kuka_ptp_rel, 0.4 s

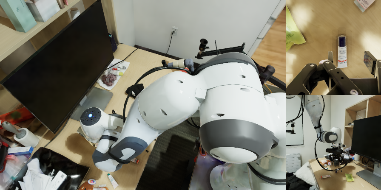R joints 12 24 -2 -127 3 153 -32, 552 99 73, 3 1 -100, -66 76 -1, 56. Camera 279 276 921, 23 -52 -82, -91 -40 0

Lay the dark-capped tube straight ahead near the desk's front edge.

PTP_REL {A1 0.35, A2 0.17, A3 -0.25, A4 0.23, A5 -0.54, A6 -0.04, A7 0.60}
GRIP(55.8)
